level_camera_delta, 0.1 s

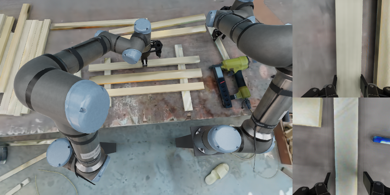R 480 869 692, 0 100 0, 97 0 25, 61. L -23 843 494, 0 100 0, 8 0 -100, 43. Camera 895, -1 95 30, 100 1 0

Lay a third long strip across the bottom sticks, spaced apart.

R499509499499500499492 L500516500500500500460
